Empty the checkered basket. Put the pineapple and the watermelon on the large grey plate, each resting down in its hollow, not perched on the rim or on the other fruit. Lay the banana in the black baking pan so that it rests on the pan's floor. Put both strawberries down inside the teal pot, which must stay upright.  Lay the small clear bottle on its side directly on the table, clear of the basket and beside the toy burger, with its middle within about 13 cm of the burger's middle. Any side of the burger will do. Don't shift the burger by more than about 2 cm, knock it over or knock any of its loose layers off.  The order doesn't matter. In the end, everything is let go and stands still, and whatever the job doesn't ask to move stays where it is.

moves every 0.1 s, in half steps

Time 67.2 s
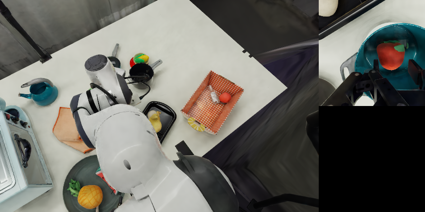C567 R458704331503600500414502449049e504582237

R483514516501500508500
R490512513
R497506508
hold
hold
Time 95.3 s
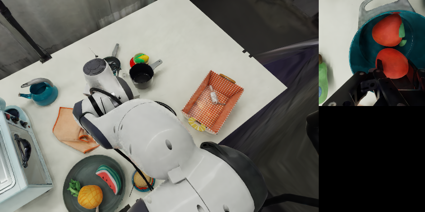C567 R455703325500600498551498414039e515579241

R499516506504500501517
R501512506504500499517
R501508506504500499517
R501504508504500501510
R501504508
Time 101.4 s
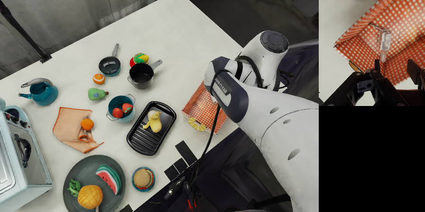C567 R570675342500599517403504477047e545561226

R499498496
R499498496
R498498498
hold
hold
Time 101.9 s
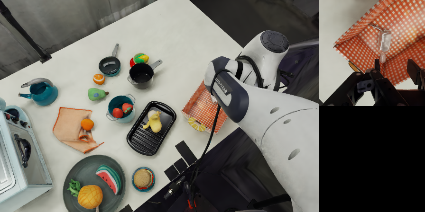C567 R570675342500599517403504476047e545561226

R500526502
R499556508
R501558508
R504578515
R505588523
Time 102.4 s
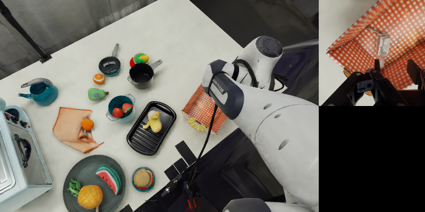C567 R569682342499599515403502476047e545564230

R506598527505498497500
R506602529
R508598529
R508580529
R508566529
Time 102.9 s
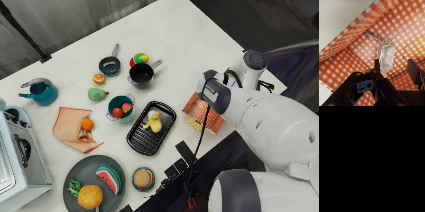C567 R569699344499599515403503475047e545570238

R508554527
R506546525
R507538523
R505532521
R505528521
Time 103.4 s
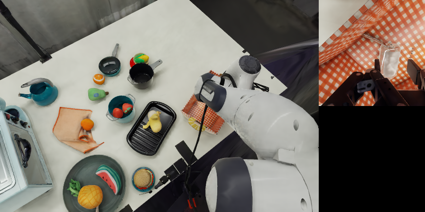C567 R569706345499599515403503475047e546574243

R505526519
R505526519
R506526517
R506524517
R506518515
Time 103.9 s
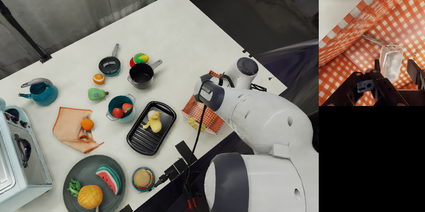C567 R569709346499599515403503475047e546577245

R506512515
R506508515
R504506513
R504506513
R503506509
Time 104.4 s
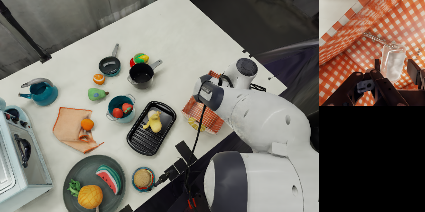C567 R570710347500599516403504475047e546577246

R503506507
R501504504
hold
hold
hold
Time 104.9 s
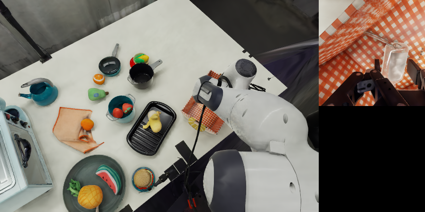C567 R570711348500598517403504475047e546578246

R498498498500500500460
R498498498500500500460
R498498498500500500460
R498498498500500500466
R498498498498500500467
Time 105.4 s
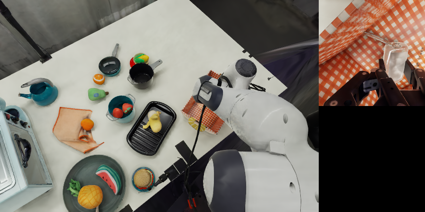C567 R570711348500598517403505475034e546578246

R500498498498500500467
R500498498498500500467
hold
hold
hold
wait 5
